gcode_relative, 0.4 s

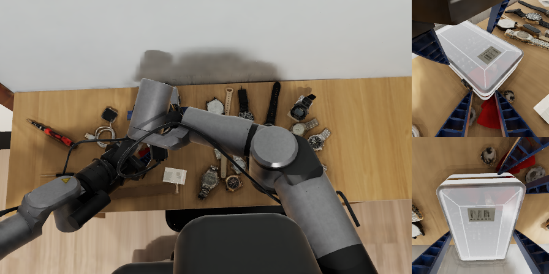R 441 112 48, 26 0 -97, -2 100 0, 93. L 363 155 17, 59 -56 -57, -69 -73 0, 35. Camera 132 8 1050, 23 -1 -97, -5 -100 0

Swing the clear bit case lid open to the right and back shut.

T1 G91 G1 X0.8 Y-0.5 Z0.4 A0.0 B0.0 C0.0 S85.3
T2 G91 G1 X-1.0 Y-0.1 Z-0.6 A-0.1 B-0.2 C0.0 S18.7
